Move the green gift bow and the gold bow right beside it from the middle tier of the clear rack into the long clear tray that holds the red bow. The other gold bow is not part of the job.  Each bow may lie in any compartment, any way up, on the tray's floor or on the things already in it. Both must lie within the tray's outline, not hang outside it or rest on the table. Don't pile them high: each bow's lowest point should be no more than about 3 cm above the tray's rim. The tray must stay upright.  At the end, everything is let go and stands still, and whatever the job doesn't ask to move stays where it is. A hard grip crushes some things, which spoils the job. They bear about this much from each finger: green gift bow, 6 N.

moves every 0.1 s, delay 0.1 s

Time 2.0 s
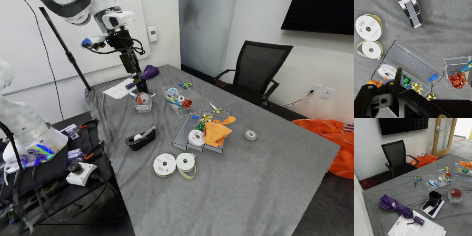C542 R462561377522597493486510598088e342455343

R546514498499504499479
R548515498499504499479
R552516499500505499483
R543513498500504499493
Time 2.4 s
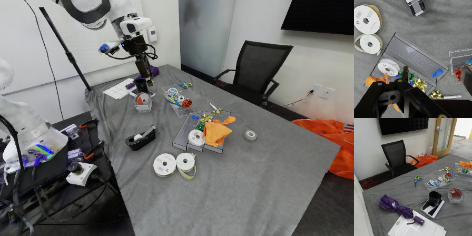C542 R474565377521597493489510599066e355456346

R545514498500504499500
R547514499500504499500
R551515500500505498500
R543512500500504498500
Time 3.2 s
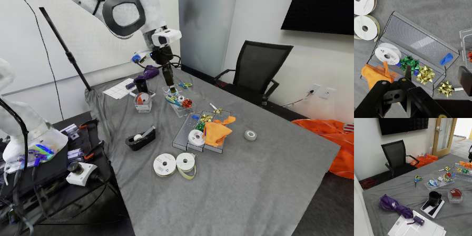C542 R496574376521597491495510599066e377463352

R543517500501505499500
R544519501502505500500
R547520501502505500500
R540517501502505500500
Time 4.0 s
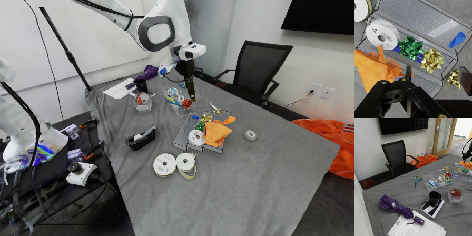C542 R517587376521597491501509600066e396476356

R528520499502504501500
R522518498501504501500
R518515498501504501500
R514513499501504501500
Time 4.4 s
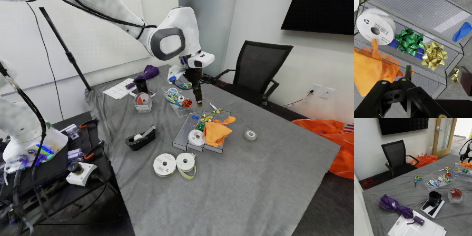C542 R524593376521597491503508600066e402483357

R512510499501504501500
R509507499501503501500
R507505498501503501500
R505505498501503501500
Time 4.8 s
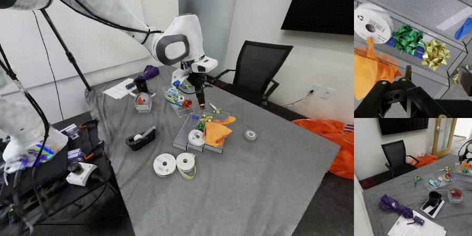C542 R527597376521597491504508600066e405487357

R504506497501503501500
R504506497501503501500
R504505498
R503502498
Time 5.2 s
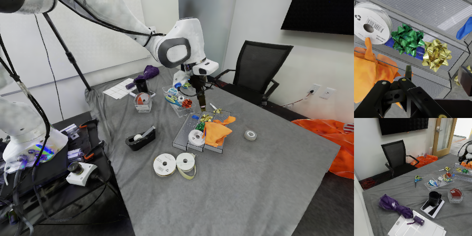C542 R527599376520598491505508600067e407489358

R502500499
R502498499
R501497499
R501497498
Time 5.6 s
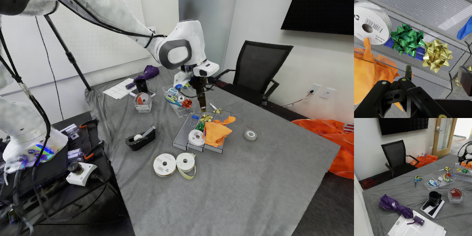C542 R528600376520598491505508600066e407489358

R501497498
R500498498
R500498499
hold
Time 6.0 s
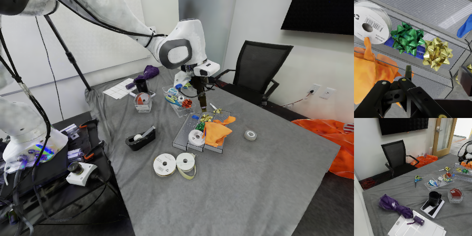C542 R528599375520598492506507600067e407489358

hold
hold
hold
hold
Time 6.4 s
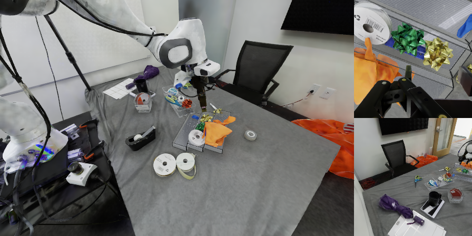C542 R528599375519598492507507600067e408490358

R502509503500499500500
R505517506500498500500
R509529510500496500500
R514538513500495499500
R516538513500494499500
R517536512500494498500
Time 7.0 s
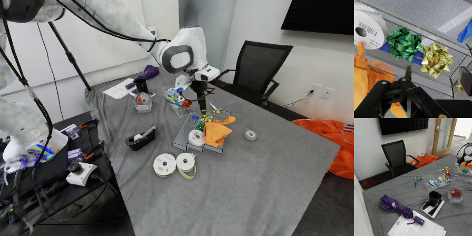C542 R529608377517598491505508600067e411495359

R517530509500495497500
R516525507501495497500
R515523504501496497500
R514522502501496497500
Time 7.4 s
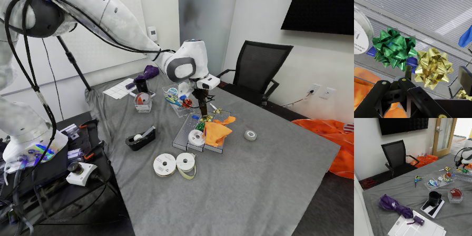C542 R531617379517598491504508600067e414502360

R513520501501496497500
R512519500501496497500
R511513500501496497500
R509507500501496498500
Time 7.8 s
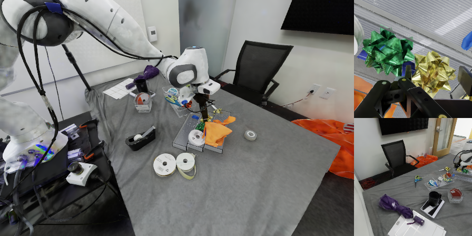C542 R533622379518598492504508600067e416506361

R508502499501496498460
R507500499501496498460
R506500499501496498460
R505500499500496498460
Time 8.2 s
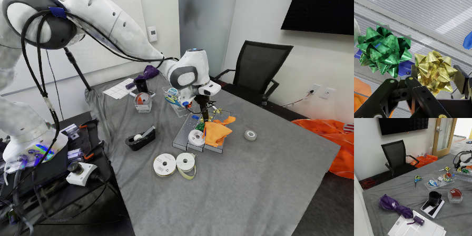C542 R534623379518598492503508600049e417508361

R504501500501497498460
R503501501501498499460
R501501501501499499460
hold
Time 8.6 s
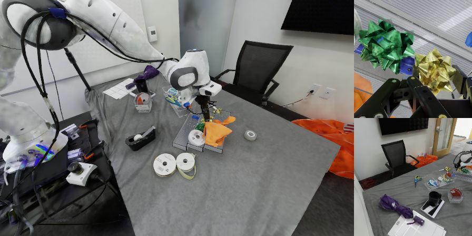C542 R535623379520598493501507600049e417508360

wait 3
R497497500
R497493500
R495484500
R492474501
R489462501
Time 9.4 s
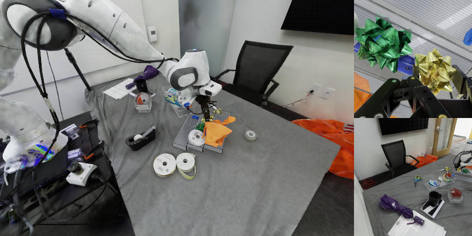C542 R536622380521598494501506600049e416506360

R485453501
R481452500
R477453499498501503490
R478467498498501504490
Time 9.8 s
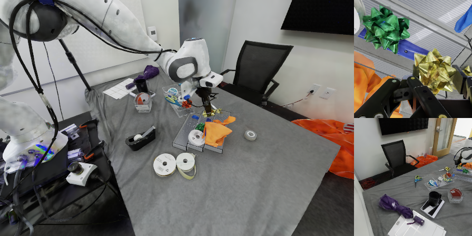C542 R536610381524597495501505600049e414501359

R480480497498501504490
R482490496498501504490
R484496496498501503490
R486497496498501503490
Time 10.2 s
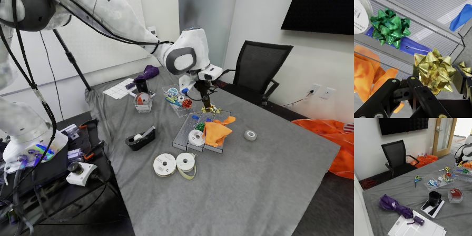C542 R534606381523597495501505600049e412497359

R488495497498500503490
R490493497498500502490
R493493498
R496496498
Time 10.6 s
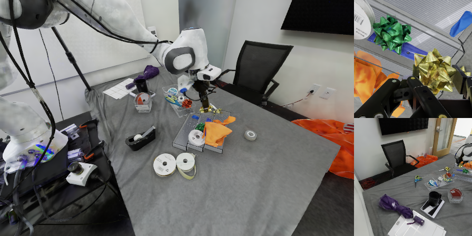C542 R531605381520598494501506600049e411495359

R498499498
R500501497
R502502497
R503502499
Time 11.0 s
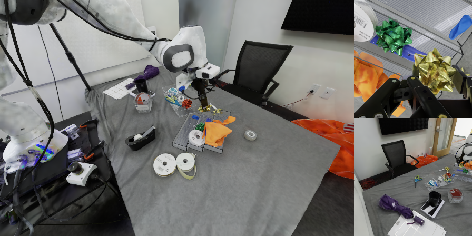C542 R530604381520598493500507600049e410494359

R503501500
R503501501
R503501501
R503501501
R503501501
R503501501
R499498510
R494496519
R488493531501499500490
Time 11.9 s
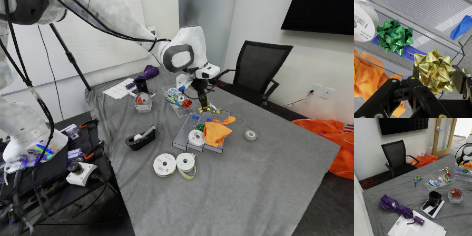C542 R530604382520598493500507600049e410494360

R483491539
R480489539501499500490
R476490539502499500490
R473492538502498501490
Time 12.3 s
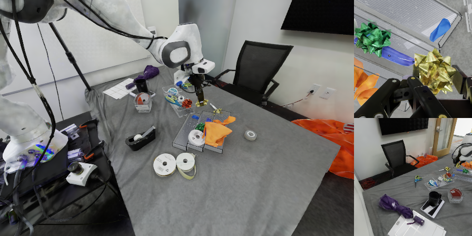C542 R527603394521598494498507600049e408493364

R471493539
R477494528
R476495530502499501490
R476496532
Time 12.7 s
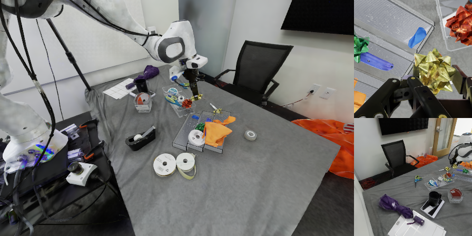C542 R521602405521598495496506600048e405491368

R474497538502498500490
R478497530
R477497532
R477496533503499500490
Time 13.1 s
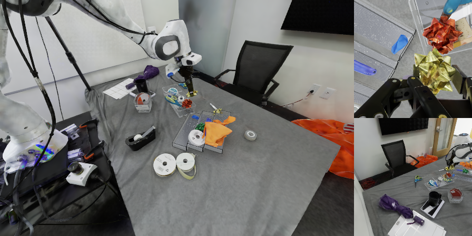C542 R515602415520598496494506600048e403490371

R476496538503499500490
R480496530503499500490
R479498532
R478500534503498500490
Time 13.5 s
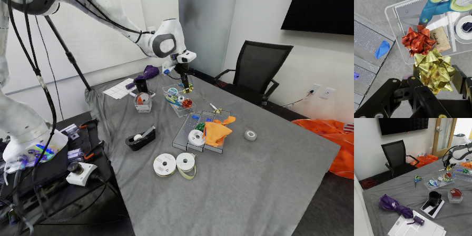C542 R510602425520598497492504600048e401490374

R476502539503498500490
R481501531
R482506531
R483510530502499500490
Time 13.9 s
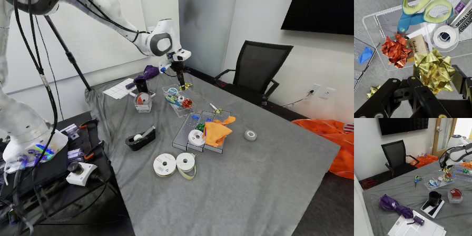C542 R505602435520598499490503599048e400490377

R484514531
R488513526503499500490
R491514523503499499490
R495513520503499499490
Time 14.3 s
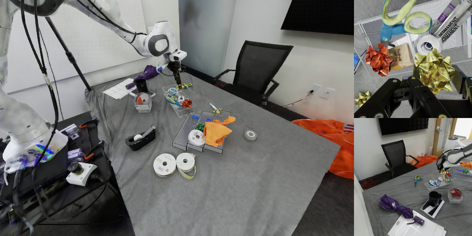C542 R500605443520598499488503599048e399491380

R496513517
R496512517
R497510516
R499507513
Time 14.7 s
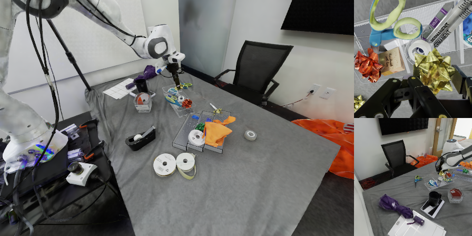C542 R498608446520598500487503599048e399492382

R500507512
R501507512
R501508513503500500490
R501508513
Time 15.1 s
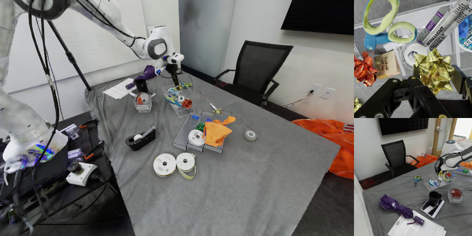C542 R497610448520598500487503599048e399493383

R502506512
R503505510
R503503509
R503502508
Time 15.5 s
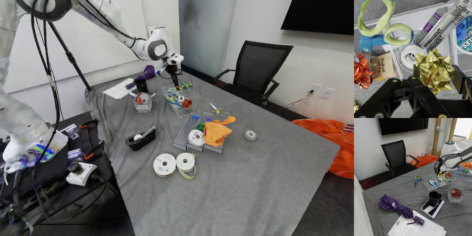C542 R496611448520598500487502599047e399494383

R503502508
R503502508
R502502507
R502502504
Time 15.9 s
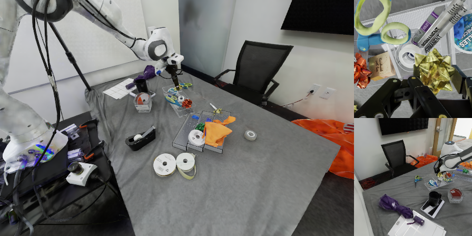C542 R497611450520598501487501599047e399494383

R502501501
hold
hold
hold
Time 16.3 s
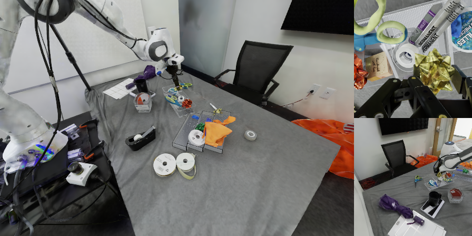C542 R497611450520598502488500599047e400495383

hold
hold
hold
hold
